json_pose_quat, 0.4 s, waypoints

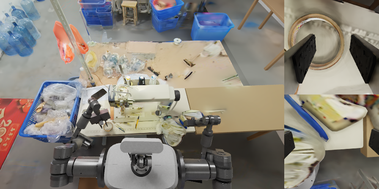R 392 -422 80, 25 2 -97, 2 -100 -2, 94. L 380 338 46, -26 -14 -95, -37 93 -4, 42. Camera -85 3 1316, 54 0 -84, 2 -100 1
{"right": {"position": [0.392, -0.422, 0.080], "rotation": [0.009, -0.992, -0.009, -0.125], "gripper": 0.094}, "left": {"position": [0.380, 0.338, 0.046], "rotation": [0.144, 0.181, -0.972, 0.047], "gripper": 0.042}}

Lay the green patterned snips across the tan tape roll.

{"right": {"rotation": [0.009, -0.992, -0.009, -0.124]}, "left": {"position": [0.380, 0.310, 0.060], "rotation": [0.216, 0.251, -0.938, 0.096]}}
